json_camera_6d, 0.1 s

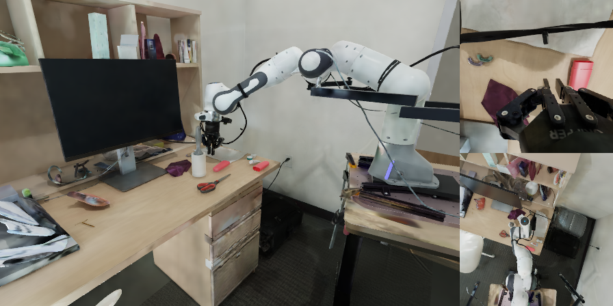R -96 -4 1286, -7 95 32, 89 20 -41, 19. Camera 521, 0 -93 -36
{"arm": {"position": [-0.096, -0.004, 1.286], "rotation": [0.449, -0.254, 0.856, 0.891, 0.203, -0.407], "gripper": 0.019}}

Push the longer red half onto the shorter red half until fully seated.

{"arm": {"position": [-0.068, -0.004, 1.263], "rotation": [0.464, -0.254, 0.849, 0.884, 0.185, -0.428], "gripper": 0.040}}
